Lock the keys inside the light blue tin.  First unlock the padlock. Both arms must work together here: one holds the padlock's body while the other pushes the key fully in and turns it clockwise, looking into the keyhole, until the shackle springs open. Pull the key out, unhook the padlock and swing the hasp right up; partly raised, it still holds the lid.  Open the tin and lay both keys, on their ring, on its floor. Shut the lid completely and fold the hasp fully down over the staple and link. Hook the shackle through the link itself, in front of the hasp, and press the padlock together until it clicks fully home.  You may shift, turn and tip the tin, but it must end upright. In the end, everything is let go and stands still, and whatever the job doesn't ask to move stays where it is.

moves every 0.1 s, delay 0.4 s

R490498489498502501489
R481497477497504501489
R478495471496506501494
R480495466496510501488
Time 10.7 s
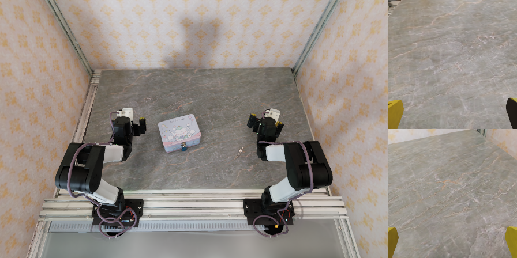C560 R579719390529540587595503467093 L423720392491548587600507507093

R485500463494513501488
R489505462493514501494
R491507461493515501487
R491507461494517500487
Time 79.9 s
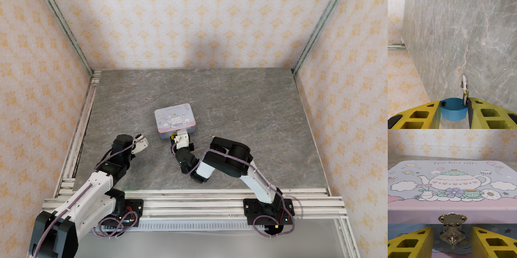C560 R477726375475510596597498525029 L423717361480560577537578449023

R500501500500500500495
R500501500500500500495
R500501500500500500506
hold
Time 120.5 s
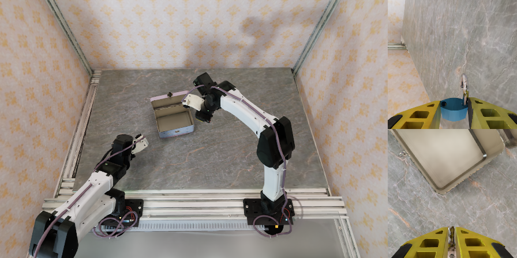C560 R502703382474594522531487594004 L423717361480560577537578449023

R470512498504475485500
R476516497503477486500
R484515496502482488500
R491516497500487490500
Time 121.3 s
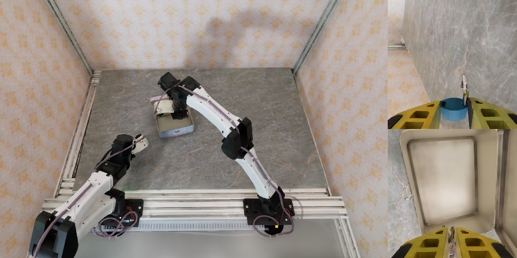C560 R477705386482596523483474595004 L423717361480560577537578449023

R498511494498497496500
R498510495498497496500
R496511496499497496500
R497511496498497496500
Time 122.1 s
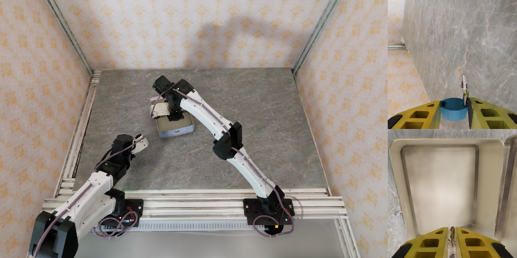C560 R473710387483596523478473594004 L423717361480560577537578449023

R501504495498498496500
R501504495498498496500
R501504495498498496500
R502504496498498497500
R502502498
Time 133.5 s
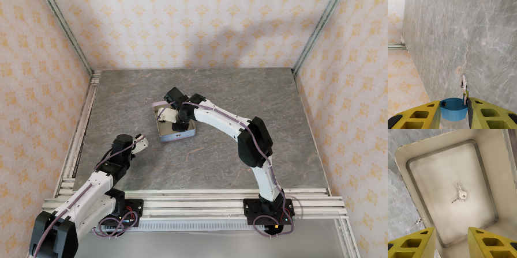C560 R478711377470591528514476596027 L423717361480560577537578449023

R497456514510530519506
R498456515510530520500
R498456517511530520506
R497454519511530520500
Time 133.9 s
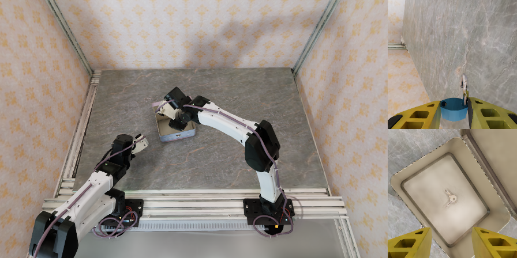C560 R477703378467586539539475588034 L423717361480560577537578449023

R497453521512530521506
R495451524513530522500
R494454526513530522506
R494459527512530521500
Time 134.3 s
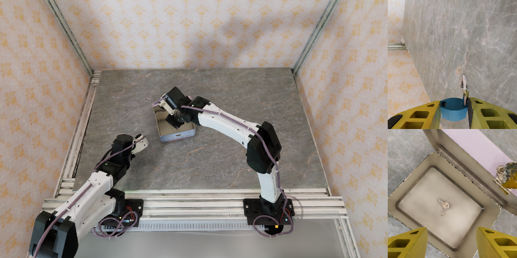C560 R476699381469581550562477575042 L423717361480560577537578449023

R493468529511530520506
R493480530510530519500
R494491529508524515500
R494494527508518511500
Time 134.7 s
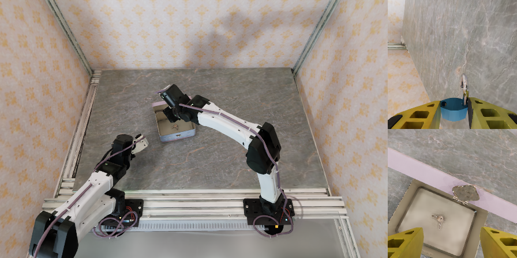C560 R475691386473574562581483556049 L423717361480560577537578449023

R494491525508513509500
R495487524508510508500
R497487521508509508500
R499489521507508507500
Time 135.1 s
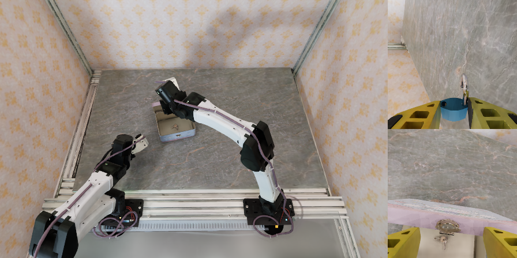C560 R473689392479568570593492536054 L423717361480560577537578449023

R500491521507508506500
R499492521507508505500
R500494521506508505500
R500495518506508504500
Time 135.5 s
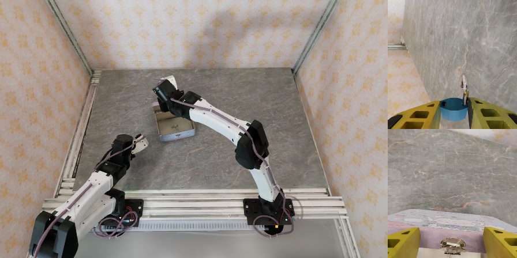C560 R471690396480567572595495532054 L423717361480560577537578449023

R502495514505507504500
R502494511505506503500
R503493510505506503500
R503493510505506503500
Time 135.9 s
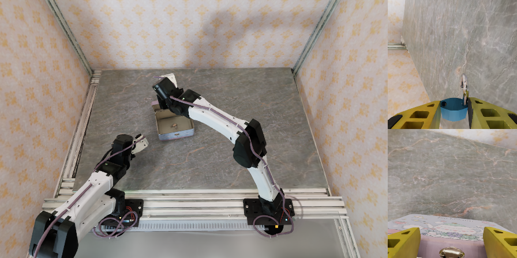C560 R470689399480565573595496530054 L423717361480560577537578449023

R503493510505506503500
R502493509505505503500
R501493507504504503500
R500495504503502502500
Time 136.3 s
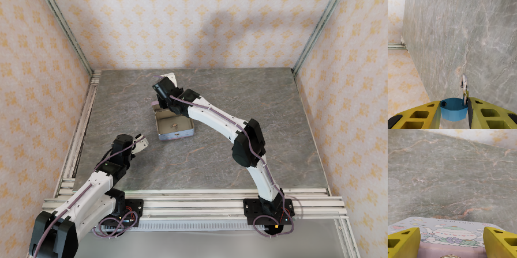C560 R470690400480565573596497529054 L423717361480560577537578449023

R500497502
hold
hold
R500502499
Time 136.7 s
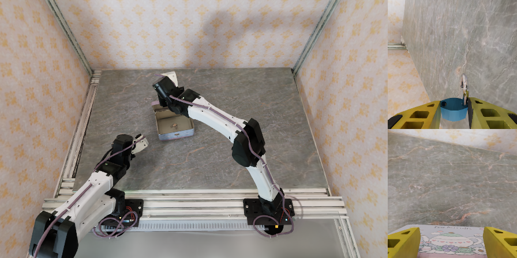C560 R471688402482562576597498525054 L423717361480560577537578449023

R500502499
R500502499
R500502499
R500502498
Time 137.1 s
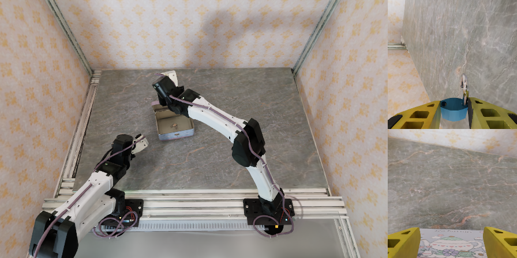C560 R471688403482561577597498524054 L423717361480560577537578449023

R500501499
R501502499
R501502499
R500502499
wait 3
R501511496500503500500
R501522494500506500500
R504523482500506500500
R506516472501505501500
R505510462502502502500
R502495461504502505500
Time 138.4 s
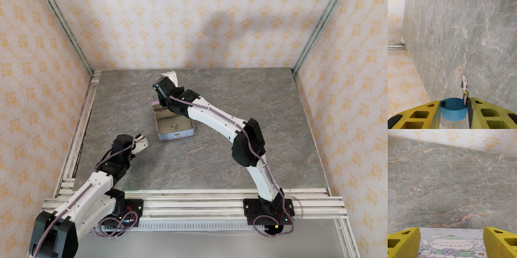C560 R471690403483561577597498523054 L423717361480560577537578449023

R501485467507502508500
R500486473508503510500
R501496476507503508500
R500503479506503507500
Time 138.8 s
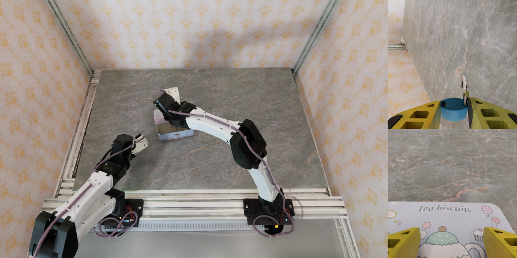C560 R475706394490567574597491521054 L423717361480560577537578449023

R498497486505503507500
R498495490505502507500
R496490494506502508500
R497492494506502507500
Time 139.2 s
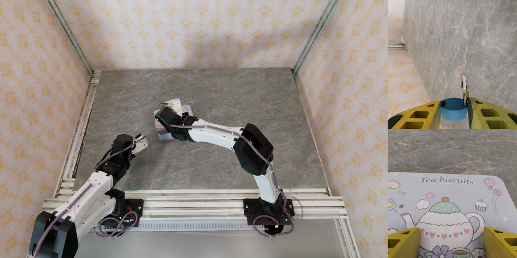C560 R476711384489565575598493521054 L423717361480560577537578449023

R497493493505502506500
R497494492503501504500
R498497492502500503500
R499500491
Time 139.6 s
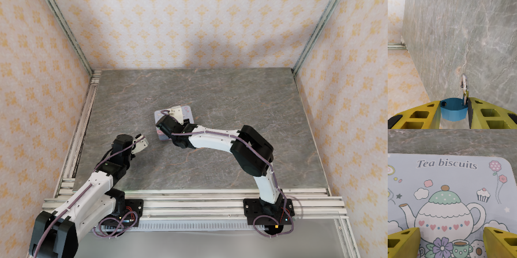C560 R477717381489564576598494520054 L423717361480560577537578449023

R499502491
R500505490
R500508490
R501508490
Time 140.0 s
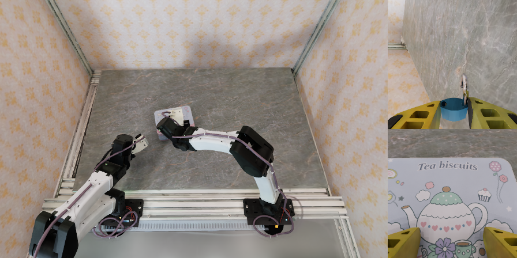C560 R476717381487561578598497518054 L423717361480560577537578449023

R501508489497499498500
R501508489497499497500
R501508489497499497500
R501508489497499497500
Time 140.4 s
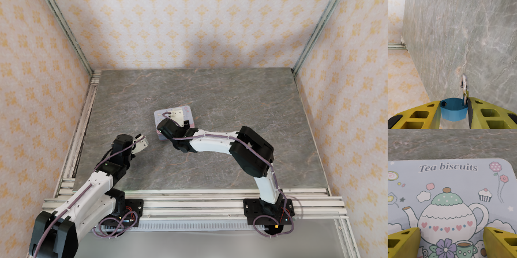C560 R476717381486558580598499517054 L423717361480560577537578449023

R501508489497499497500
R502508490497499497500
R502508492497499498500
R503508493496499498500
R503507494497499498500
R503507495497499498500
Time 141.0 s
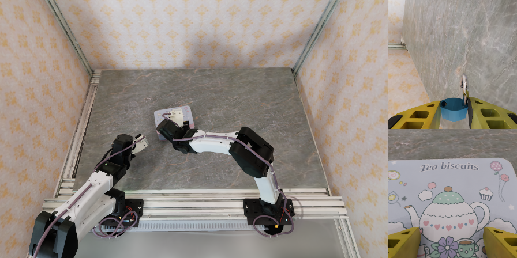C560 R475717381486558580599499517054 L423717361480560577537578449023

R502503496497499498500
R501498497497498498500
R501494499497498498500
R500490500497498498500
R501491497492498497489
R501491494488498497489
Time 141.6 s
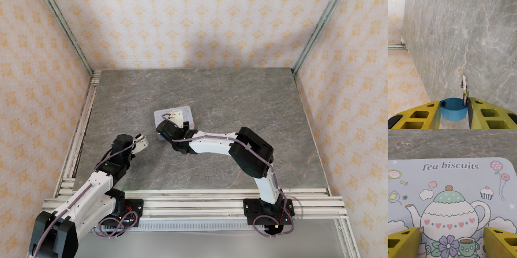C560 R475717380487558580599499517054 L423717361480560577537578449023

R502492493487499497494
R503492494487500497485
R503493495487500498485
R503494495487500498492
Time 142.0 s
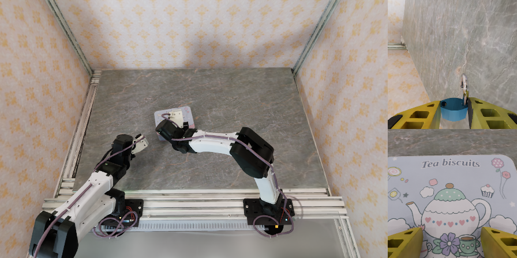C560 R475717379487562577598498518046 L423717361480560577537578449023

R501494498489501499500
R499493503494501501500
R497493508498501502500
R496492512501502503500
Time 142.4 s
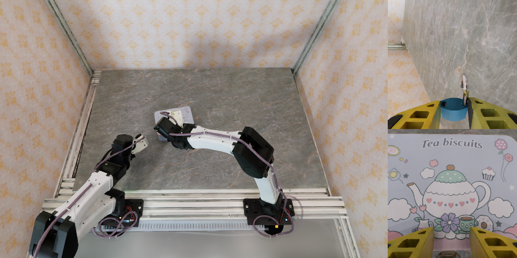C560 R476717374489573567598496520029 L423717361480560577537578449023

R495490514502502504500
R494489516503502504500
R493489515504502504500
R494491510503501503500
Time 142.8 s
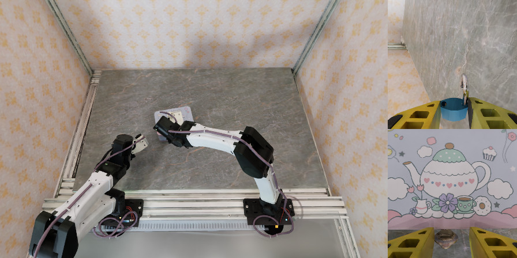C560 R478718370491580559598495521029 L423717361480560577537578449023

R496495505503500502500
R497497503
R498498503
R498498503
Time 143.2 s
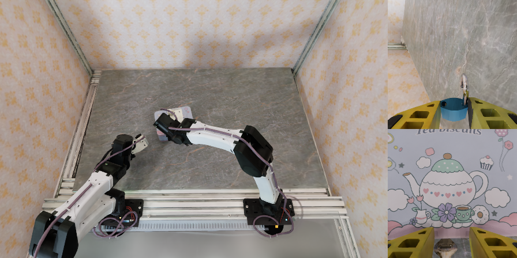C560 R477716373491580560598497519029 L423717361480560577537578449023

R499498502
hold
hold
hold
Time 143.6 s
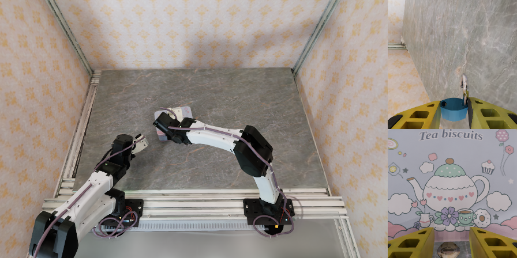C560 R477716374490579561598498519029 L423717361480560577537578449023

R502501500
R502501500
R502501500
R502502499
